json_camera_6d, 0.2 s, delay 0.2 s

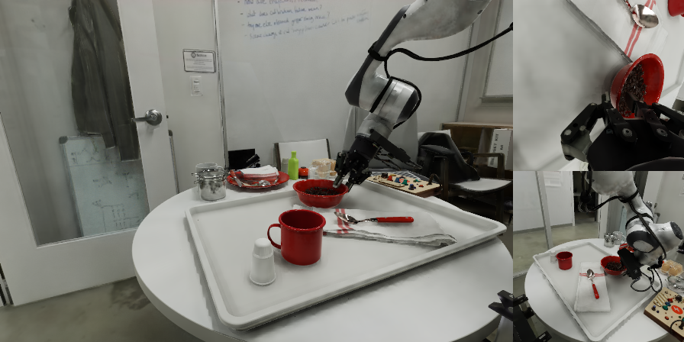R 262 49 770, -49 87 4, -82 -45 -36, 32. Camera 300, -3 -97 -25
{"arm": {"position": [0.262, 0.049, 0.770], "rotation": [0.297, 0.208, -0.932, -0.818, -0.449, -0.360], "gripper": 0.032}}

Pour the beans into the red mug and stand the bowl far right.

{"arm": {"position": [0.262, 0.053, 0.777], "rotation": [0.289, 0.227, -0.930, -0.829, -0.426, -0.361], "gripper": 0.000}}
